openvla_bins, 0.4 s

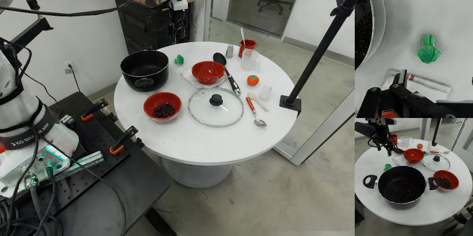R 7 -418 939, 6 66 75, 52 -66 54, 88. Camera 578, -6 -65 -76

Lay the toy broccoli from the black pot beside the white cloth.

128 128 128 128 128 128 255
